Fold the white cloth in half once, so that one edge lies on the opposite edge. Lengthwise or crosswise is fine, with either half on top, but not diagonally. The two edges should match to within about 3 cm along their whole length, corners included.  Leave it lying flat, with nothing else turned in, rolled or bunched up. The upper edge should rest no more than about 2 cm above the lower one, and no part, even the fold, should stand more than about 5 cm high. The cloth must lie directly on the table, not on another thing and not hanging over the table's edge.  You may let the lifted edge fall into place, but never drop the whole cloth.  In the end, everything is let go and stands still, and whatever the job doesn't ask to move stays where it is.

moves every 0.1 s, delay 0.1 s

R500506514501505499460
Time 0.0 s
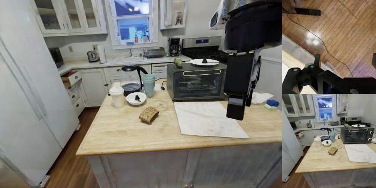C527 R547538295497596474427480434088e648437257

R499512528503510498460
R499522552505518497460
R499531571507525495460
R499536582507529494470
R498538585507530494479
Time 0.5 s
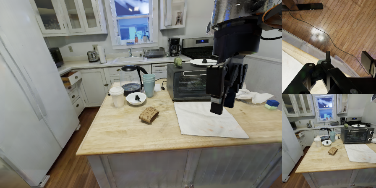C527 R547543309495598480417484447052e644437260

R496537586507531494488
R494536587507531494500
R492535587507531494500
R491535588507531494500
R491533582507529494500
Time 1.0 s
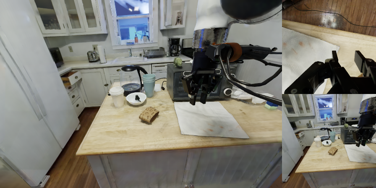C527 R548557339495600492402494481036e631437274

R491532576506527495500
R491526562505521496500
R492520550504517497500
R493511533502511498500
R495504520502507499500
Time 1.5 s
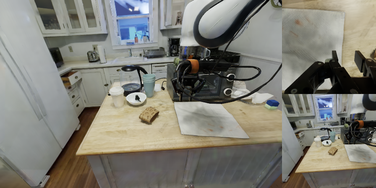C527 R547568362499600499400499509036e621441290

R496500512501504499500
R498498508
R499498506
R500499506
R500500504
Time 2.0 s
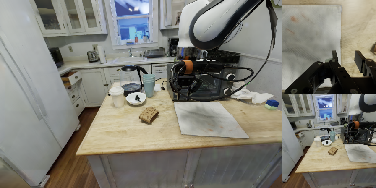C527 R545568365499600500401499513036e619443293

R501501503
R501501501
hold
hold
R502499499
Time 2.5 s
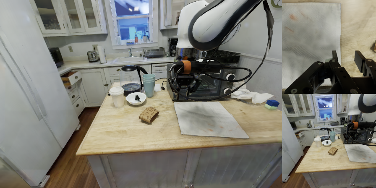C527 R545568366500600500401500514036e619443293

R501499499
hold
hold
R501511506503499500500
R501523513505499499500
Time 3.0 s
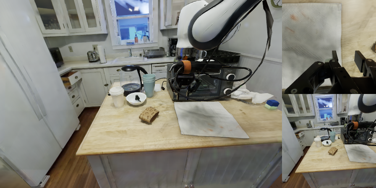C527 R546568366500600500401500514036e618444295

R501538519508499499500
R499551522510499500500
R498558520511499500500
R497561516511499500500
R496554509510499501500
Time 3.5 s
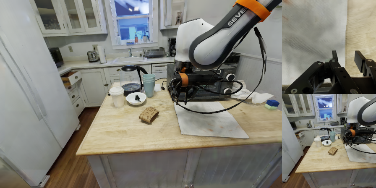C527 R547584375504599512401502513036e613448301

R495546505508499501500
R495533501506499502500
R496523499505499502500
R496514499504500502500
R496509498504500502500
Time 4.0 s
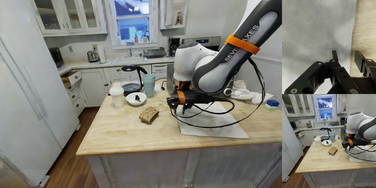C527 R547597377505598519401503513036e606454306

R496505497503500502500
R496502497502499503500
R496502496501499503500
R496502496501499503500
R497502496
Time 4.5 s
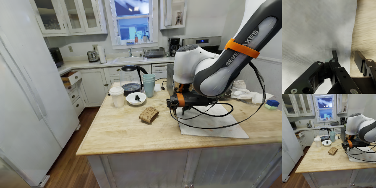C527 R547598377504598521401502513036e605455307

R498502496
R500502496
R500501496
R501501496
R501500496
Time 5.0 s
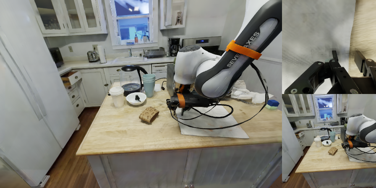C527 R546599377502598522401500512036e604455306

R501500497
R501500497
R501500498
R501500498
R501500498
R501500498499500499464
R501500499499500500464
R501500499499500500467
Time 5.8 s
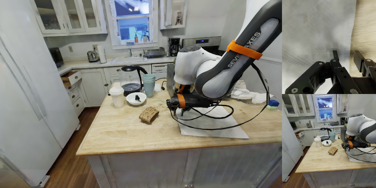C527 R546598376502598521401500512028e604454306

R501501500499500499476
R502502500499500499486
R501501502499500499491
R501501502500500499491
R500500503500500500491
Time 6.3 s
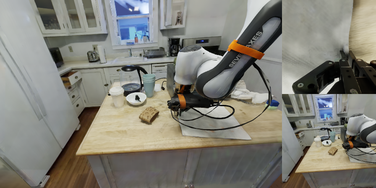C527 R546599375502598521401500512008e605454306

R500500503
R500500503
R500500503
R500500503
R499498496500497500491
R498497489500493500491
R498496483500490500491
R498495478500488500491
R500487480500490500491
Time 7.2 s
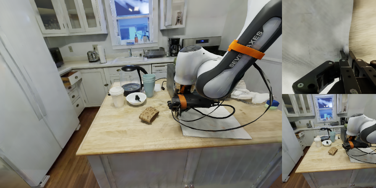C527 R546599375502598521400500509008e605454306

R501480484500493501491
R507461489501495506491
R513444493501496511491
R524431495502497519491
R530429494502497523491
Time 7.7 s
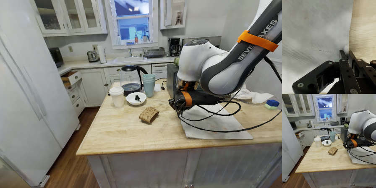C527 R546592371497598519400496503008e610450302

R532442493503497520491
R531454492504497517491
R528465492504498515491
R523473493505498513491
R527474496505498513491
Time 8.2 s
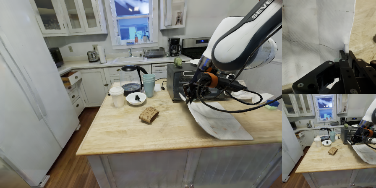C527 R555576371473595517404472504008e624441290

R529472498506498515491
R538470499506499518491
R534472499505498516491
R545468499505498521491
R549471499505499523491
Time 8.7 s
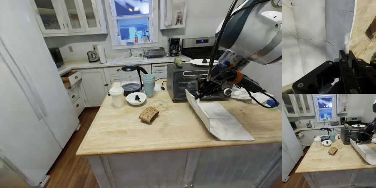C527 R565571370454587519412453504008e629438283

R556475498505499525491
R542480498505500518491
R526485497505500510491
R509489496504500504491
R500491495503499501491
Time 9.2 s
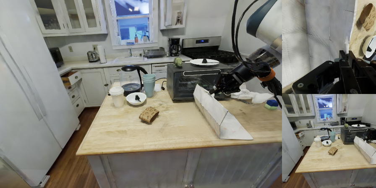C527 R580566371435573520425433503008e637437277

R500492496
R501493497
R502494497
R503496498
R503498499
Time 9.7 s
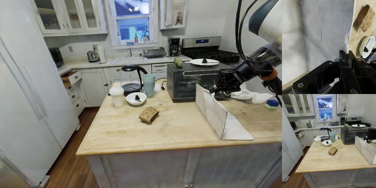C527 R580564369434573521426433501008e637436275

R503500500
R502501502
R502502502
R501502503
R501502502
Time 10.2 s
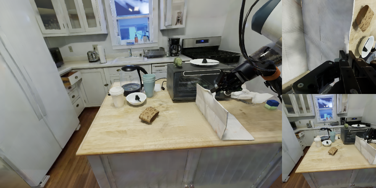C527 R580563369434572522426433500008e638436273

R500502502
R500502502
R499501502
R499501501
R499501501
R500501501
R500501502
R500501502
R500501502
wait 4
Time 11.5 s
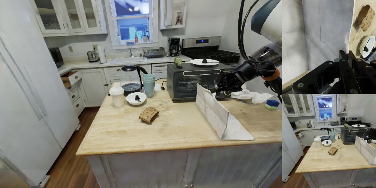C527 R580564369435573522426433501008e638436274

hold
R520503501500500503491
R541507501500501506491
R559516499500500506491
R569524495500499505491
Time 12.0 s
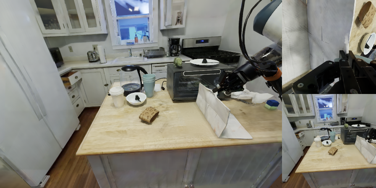C527 R586564371434571523427432502008e639436276

R565535491499498503491
R558543489499497502491
R545549489499497501491
R535553491498496501491
R522547495499496502491
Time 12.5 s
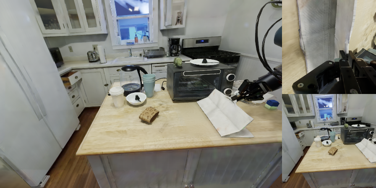C527 R610578370433570525428430502008e641438286

R513540499499497502491
R505531502
R501523502
R498512502501499503491
R497505501501500503492
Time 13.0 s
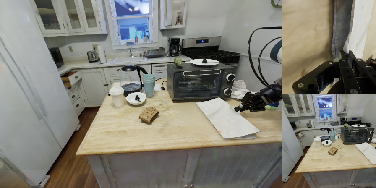C527 R616593369433571521427431501008e640443301

R497499501501500503491
R497496500501500503491
R496495500501500504492
R496495499501500504492
R497496499
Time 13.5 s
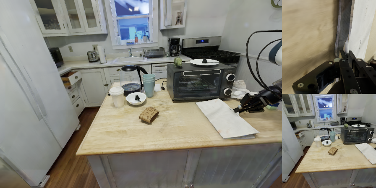C527 R616593370432571522428431501008e640444303

R498498499
R499499499
R499500498
R499500498
R499500498
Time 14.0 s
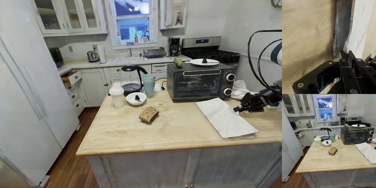C527 R616592370431569522430429501008e641444303

R499500498
R499500498
R499500498
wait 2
R501500499500500499522
R501499500500500499522
R502498500500500499521
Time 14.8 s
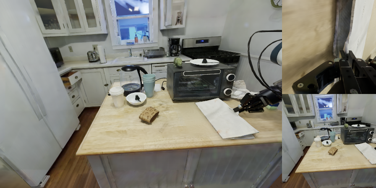C527 R615592369431569522430429501013e640444303

R503498499500500499512
R508492498500500499507
R513487496
R524474492500500499513
R533462488500500499510
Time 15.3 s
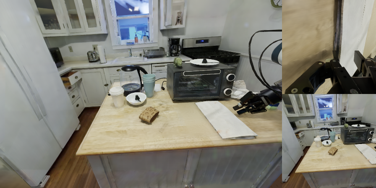C527 R618592369431569522429429500036e642442300

R533446487499501500514
R528434487499501501506
R517436489499501502505
R509442490
R502461490
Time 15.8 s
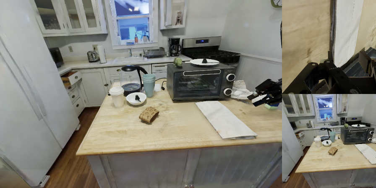C527 R628576368432569523429430499050e646438286

R500477490
R499489491
R500495492497500500500
R501497494497500500500
R501497495497500500500
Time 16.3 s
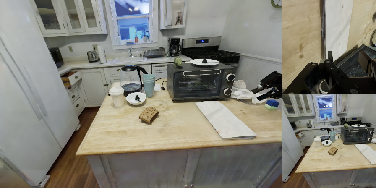C527 R629570366431569523429429499050e647437275

R501496497
R500496498
R499497499
R498498500
R498500500
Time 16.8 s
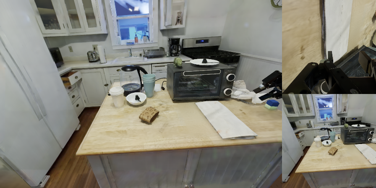C527 R629568365431569522429429501050e647437274

hold
hold
hold
hold
hold
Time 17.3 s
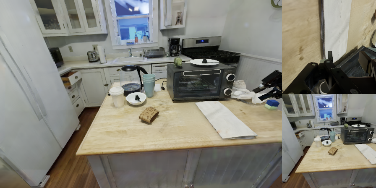C527 R629568365431569522430429501050e647436274

hold
hold
hold
hold
hold
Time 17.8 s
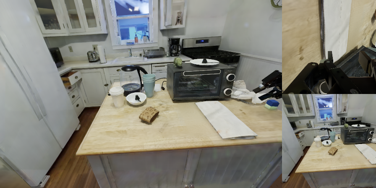C527 R629568365431569522430429501050e647436274

hold
hold
hold
hold
hold
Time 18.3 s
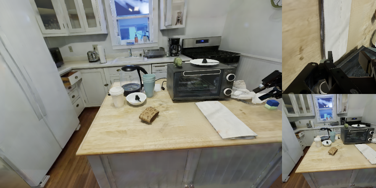C527 R629568365431569522430429501050e647436274

done
